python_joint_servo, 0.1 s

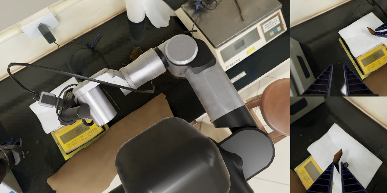R joints -96 -28 77 -96 -59 58 -38, 423 150 126, 43 47 -77, 74 -67 0, 18. L joints 109 104 103 -124 102 30 91, 391 321 175, 54 -29 -79, -47 -88 0, 27. Camera 105 2 1014, 21 -14 -97, -54 -84 0
right.servo_j([-1.670, -0.492, 1.348, -1.674, -1.028, 1.005, -0.672])
right.gripper.move(0.018)
left.servo_j([1.909, 1.821, 1.800, -2.160, 1.783, 0.526, 1.589])
left.gripper.move(0.027)

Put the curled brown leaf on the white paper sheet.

right.servo_j([-1.626, -0.424, 1.347, -1.539, -1.061, 0.933, -0.832])
right.gripper.move(0.000)
